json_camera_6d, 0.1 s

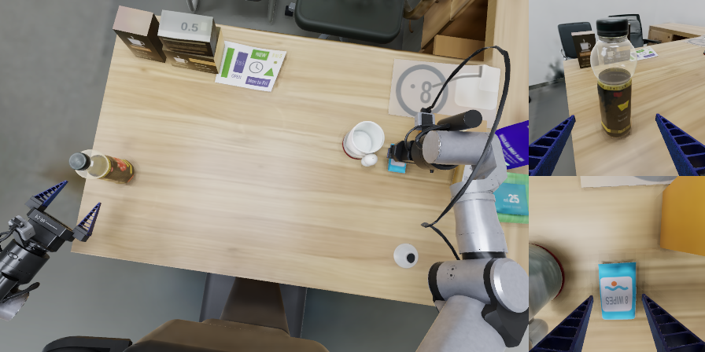R 399 -56 886, 2 -7 100, 99 15 -1, 65. L -466 47 771, 52 -80 30, 85 53 -5, 102. Camera 908, 0 -11 -99
{"right": {"position": [0.399, -0.056, 0.886], "rotation": [0.145, -0.987, -0.071, 0.989, 0.146, -0.011], "gripper": 0.065}, "left": {"position": [-0.466, 0.047, 0.771], "rotation": [0.119, -0.276, -0.954, 0.845, 0.532, -0.048], "gripper": 0.102}}

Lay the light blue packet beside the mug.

{"right": {"position": [0.398, -0.054, 0.848], "rotation": [0.140, -0.988, -0.072, 0.990, 0.141, -0.009], "gripper": 0.066}, "left": {"position": [-0.466, 0.047, 0.771], "rotation": [0.120, -0.275, -0.954, 0.846, 0.532, -0.047], "gripper": 0.103}}
